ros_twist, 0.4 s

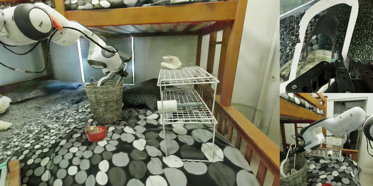R 762 469 303, 58 64 -51, 53 -77 -36, 10. Camera 217 -492 503, 57 77 -29, 80 -60 -2

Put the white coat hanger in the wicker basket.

twist: {linear: {x: 0.000, y: -0.002, z: 0.000}, angular: {x: 0.00, y: 0.00, z: 0.00}}
gripper: {position: 0.000}
